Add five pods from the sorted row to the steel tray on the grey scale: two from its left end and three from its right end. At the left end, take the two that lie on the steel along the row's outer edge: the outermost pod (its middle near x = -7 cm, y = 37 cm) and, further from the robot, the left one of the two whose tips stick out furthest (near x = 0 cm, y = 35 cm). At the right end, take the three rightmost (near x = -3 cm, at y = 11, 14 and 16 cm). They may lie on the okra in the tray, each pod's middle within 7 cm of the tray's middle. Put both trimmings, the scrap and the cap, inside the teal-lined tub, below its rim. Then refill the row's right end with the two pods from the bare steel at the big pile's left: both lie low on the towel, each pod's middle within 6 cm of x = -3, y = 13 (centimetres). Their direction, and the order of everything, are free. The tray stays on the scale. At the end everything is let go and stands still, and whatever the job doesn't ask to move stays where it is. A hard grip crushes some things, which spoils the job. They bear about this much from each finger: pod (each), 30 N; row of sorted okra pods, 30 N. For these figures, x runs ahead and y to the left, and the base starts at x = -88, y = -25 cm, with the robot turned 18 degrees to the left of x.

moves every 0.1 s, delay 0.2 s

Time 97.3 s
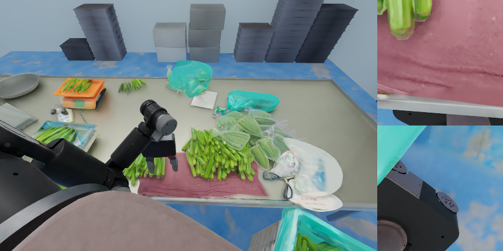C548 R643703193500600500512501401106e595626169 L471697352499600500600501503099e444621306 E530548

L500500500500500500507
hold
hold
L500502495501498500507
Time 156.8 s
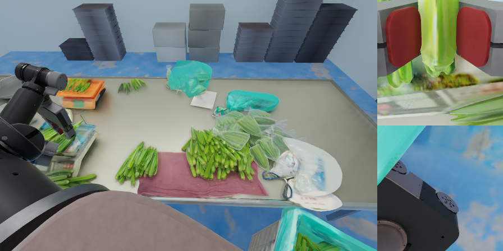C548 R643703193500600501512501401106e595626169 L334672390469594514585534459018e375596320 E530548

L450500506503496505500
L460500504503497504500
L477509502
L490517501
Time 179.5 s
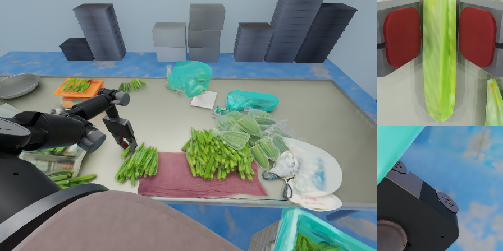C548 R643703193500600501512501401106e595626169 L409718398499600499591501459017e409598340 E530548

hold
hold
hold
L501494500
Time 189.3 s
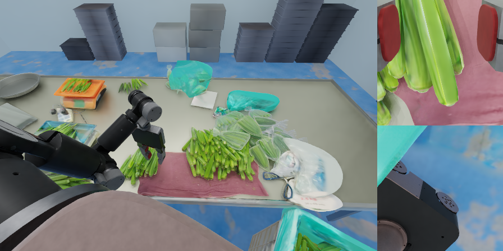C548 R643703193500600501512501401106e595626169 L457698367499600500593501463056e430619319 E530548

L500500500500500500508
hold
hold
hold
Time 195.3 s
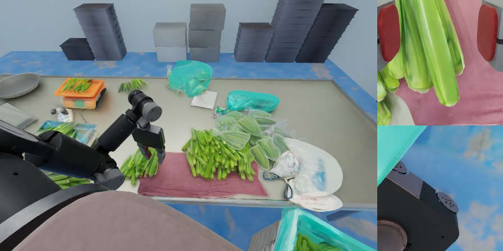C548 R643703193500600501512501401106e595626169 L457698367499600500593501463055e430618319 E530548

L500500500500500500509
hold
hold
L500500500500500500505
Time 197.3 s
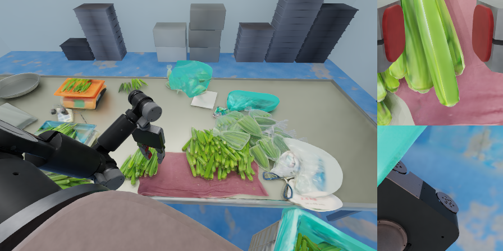C548 R643703193500600501512501401106e595626169 L457698367499600500593501463058e430618319 E530548

hold
L500500500500500500508
hold
hold
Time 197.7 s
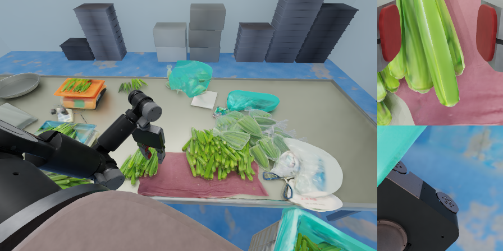C548 R643703193500600501512501401106e595626169 L457698367499600500593501463059e430618319 E530548

L500500500500500500505
L500500500500500500507
hold
hold
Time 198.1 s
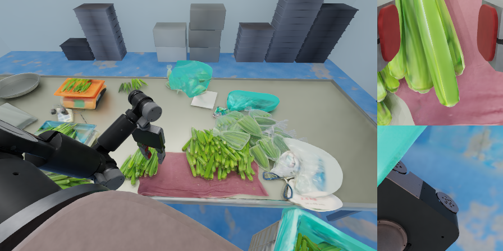C548 R643703193500600501512501401106e595626169 L457698367499600500593501463055e430618319 E530548

L500500500500500500509
hold
hold
hold
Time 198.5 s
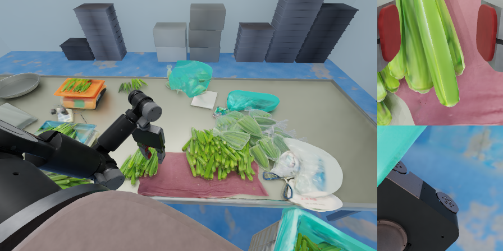C548 R643703193500600501512501401106e595626169 L457698367499600500593501463052e430618319 E530548

L501500500500500500507
hold
hold
L500500500500500500508 B504502494
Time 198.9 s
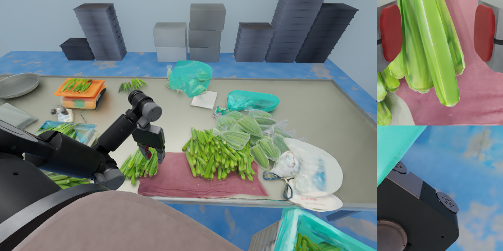C548 R643703193500600501512501401106e595626169 L457698367499600500593501463050e430618320 E530548

B508505489
B512507484
B515508481
L500500500500500500506 B515508480
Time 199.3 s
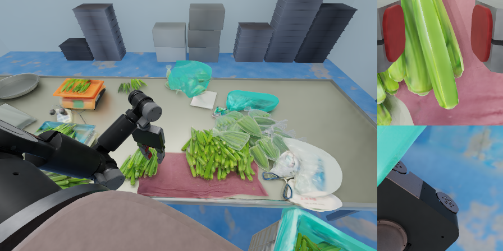C548 R643703193500600501511501401106e594626169 L458698369499600500592501462057e431618322 E530548

B515508479
B515508479
L500500500500500500508 B515508479
B515508478
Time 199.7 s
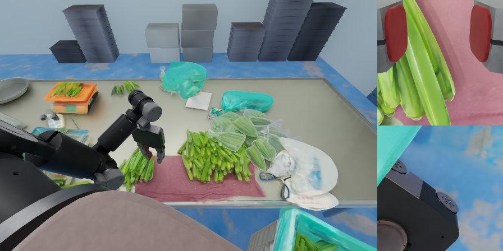C548 R639699190500600501512501401106e590622167 L454695366499600500593501463058e427615318 E530548

B515508479
L500500500500500500505 B515508479
L500500500500500500507 B515507478
B515507478
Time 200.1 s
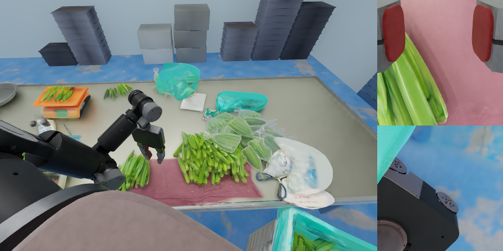C548 R639697191500600501512501401106e590620167 L453692366499600500593501463060e426613318 E530548

B516507478
L500500500500500500507 B516507478
B516507479
B516507479
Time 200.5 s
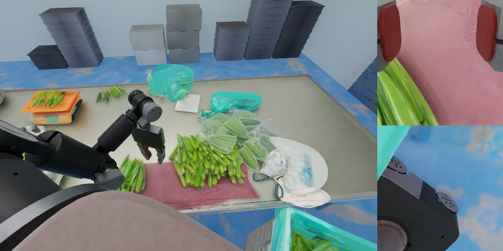C548 R639698189500600501511501401106e590621166 L454693366499600500593501462059e427613318 E530548

L500500500500500500505 B515507479
L500500500500500500507 B515507479
B515507479
B516507478
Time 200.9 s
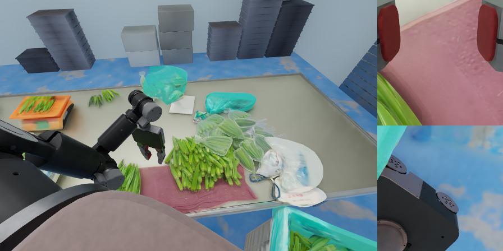C548 R645699187500600501511501401106e596622164 L460694363499600500593501462055e433615315 E530548

L500500500500500500508 B516507478
B516507478
B516507478
B515507479
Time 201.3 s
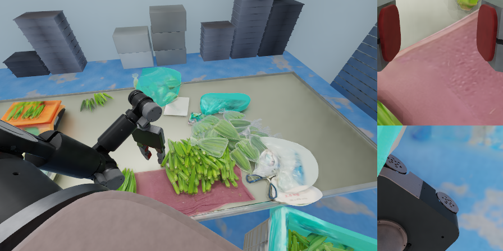C547 R638701190500600501510501401106e589624167 L454696367499600500592501461052e426617320 E530548

L500500500500500500507 B515507479
B511505484
B508503490
L500500500500500500509 B504501494
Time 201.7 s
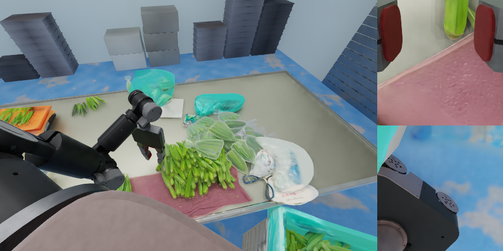C548 R643701190500600501512501401106e595624166 L457697365499600500593501463049e429617316 E530548

hold
hold
hold
L500500500500500500506
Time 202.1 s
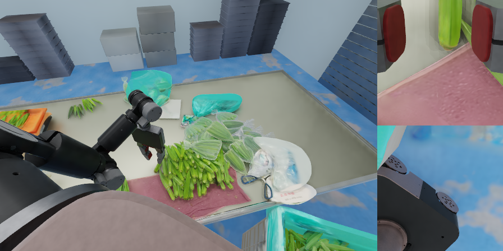C548 R640700190500600501512501401106e592623166 L453696364499600500593501463054e427616316 E530548

hold
hold
L500500500500500500508
hold
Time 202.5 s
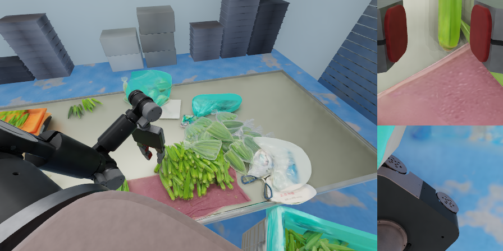C548 R640700190500600501513501401106e592623166 L453696364499600500593501463059e426616316 E530548

hold
L500500500500500500505
L500500500500500500507
hold
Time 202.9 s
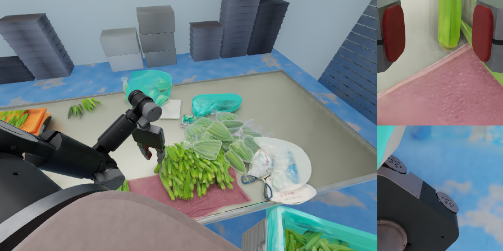C548 R640700190500600501513501401106e592623166 L453696364499600500593501463060e426616316 E530548

hold
L500500500500500500508
hold
hold
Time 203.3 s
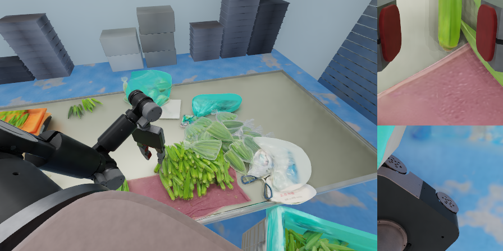C548 R640700190500600501513501401106e592623166 L453696364499600500593501463059e426616316 E530548

L500500500500500500505
L500500500500500500507
hold
hold
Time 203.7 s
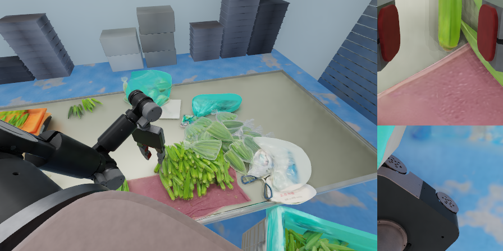C548 R640700190500600501513501401106e592623166 L453696364499600500593501463056e426616316 E530548

L500500500500500500508
hold
hold
L500500500500500500505
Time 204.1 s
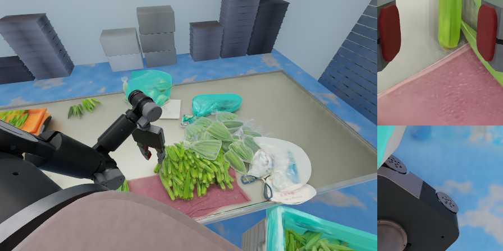C548 R640700190500600501513501401106e592623166 L453696364499600500593501463052e426616316 E530548

L500500500500500500506
hold
hold
L500500500500500500508
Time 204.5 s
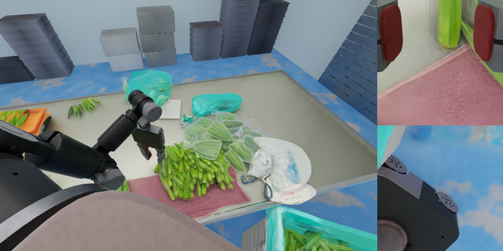C548 R640700190500600501513501401106e592623166 L453696364499600500593501463049e426616316 E530548

hold
hold
hold
L500500500500500500507
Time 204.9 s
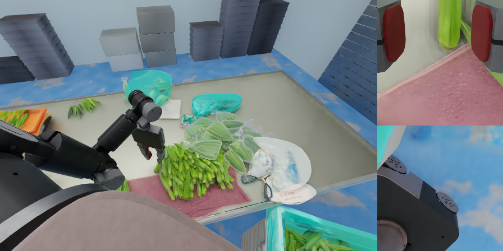C548 R640700190500600501513501401106e592623166 L453696364499600500593501463051e426616316 E530548

hold
hold
L500500500500500500508
hold
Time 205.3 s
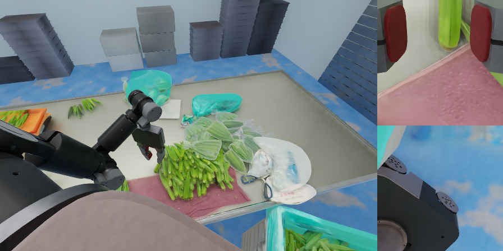C548 R640700190500600501513501401106e592623166 L453696364499600500593501463059e426616316 E530548

hold
hold
L500500500500500500509
hold
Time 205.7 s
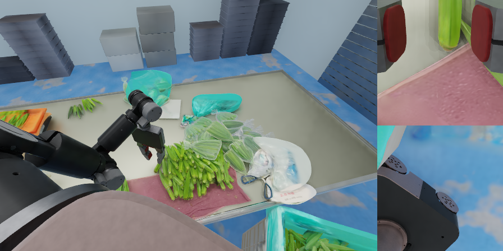C548 R640700190500600501513501401106e592623166 L453696364499600500593501464060e426616316 E530548

hold
L500500500500500500506
hold
hold
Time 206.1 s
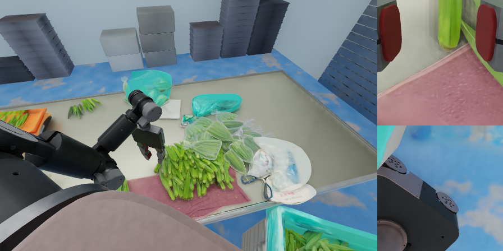C548 R640700190500600501513501401106e592623166 L453696364499600500593501464060e426616316 E530548

hold
L500500500500500500508
hold
hold
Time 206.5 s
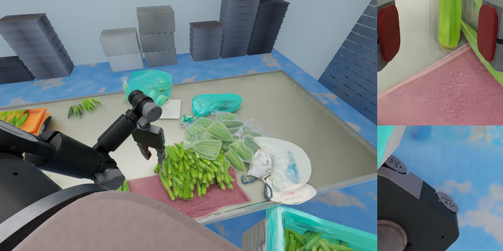C548 R640700190500600501513501401106e592623166 L453696364499600500593501464058e426616316 E530548

L500500500500500500506
L500500500500500500505
hold
L499506496
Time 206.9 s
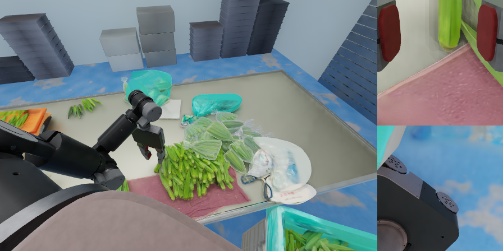C548 R640700190500600501513501401106e592623166 L453696364499600500593501464055e426616316 E530548

L497512493500500500507
L496519489499499500493
L494525485
L494522487500499500500
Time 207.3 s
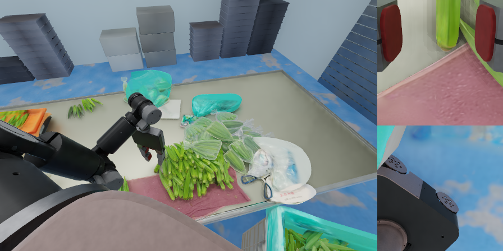C548 R640700190500600501513501401106e592623166 L453700362500600500593501464044e425618313 E530548

L495517490
L498513494
L500510499
L499509499500499500507
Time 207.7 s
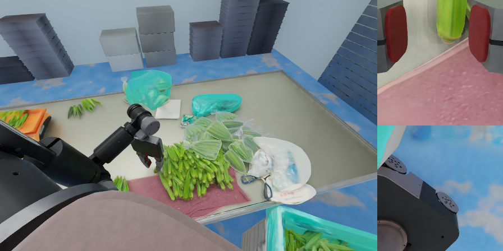C548 R640700190500600501513501401106e592623166 L451708358499600501594501465048e422620308 E530548

L500508499
L496505502500503500500
L492502506500507500500
L490501508500508500500
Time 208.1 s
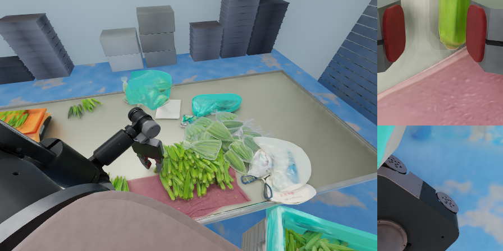C548 R640700190500600501513501401106e592623166 L451710358500600501593500464048e421621308 E530548

L490500508500508500500
L489500509500508500500
L489500509500508500500
L489500508500509500508
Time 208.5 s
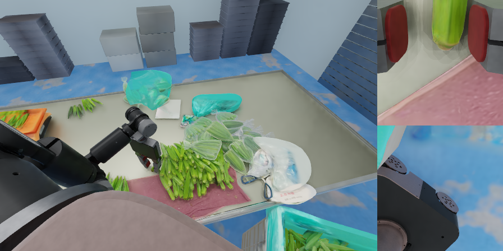C548 R640700190500600501513501401106e592623166 L447711360500600499588500452041e417620310 E530548

L490500508500509500500
L491500507500507501500
L491500507500506501500
L498498504500503500508
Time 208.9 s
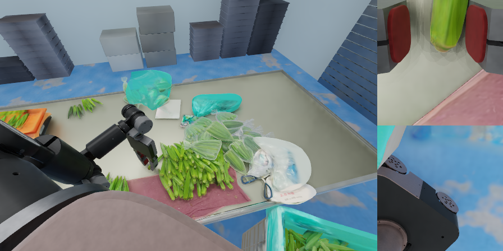C548 R640700190500600501513501401106e592623166 L442712364499600499582500442044e414618313 E530548

L504497501
L511498501
L514499502500501500507
L509500501
